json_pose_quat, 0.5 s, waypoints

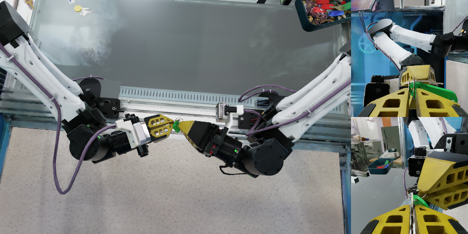R 77 -18 226, -42 91 0, 91 42 -4, 2. L 83 15 239, -39 -92 0, 1 0 -100, 5. Camera 168 4 752, -20 -2 -98, -8 100 0
{"right": {"position": [0.077, -0.018, 0.226], "rotation": [0.604, -0.391, -0.588, -0.370], "gripper": 0.002}, "left": {"position": [0.083, 0.015, 0.239], "rotation": [0.137, -0.148, -0.692, 0.693], "gripper": 0.005}}

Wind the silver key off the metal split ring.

{"right": {"position": [0.056, -0.018, 0.230], "rotation": [0.618, -0.357, -0.607, -0.351], "gripper": 0.000}, "left": {"position": [0.057, 0.016, 0.239], "rotation": [0.181, -0.188, -0.686, 0.679], "gripper": 0.000}}
